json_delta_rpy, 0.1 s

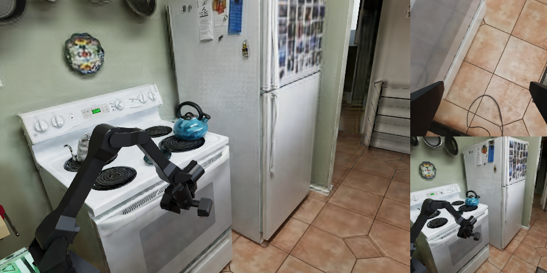R 450 -57 -100, 37 12 -92, 26 -96 -2, 86. Camera -159 -583 536, 76 53 -38, 55 -83 -7

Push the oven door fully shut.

{"arm": {"position": {"x": 0.9, "y": 5.5, "z": 1.6}}}
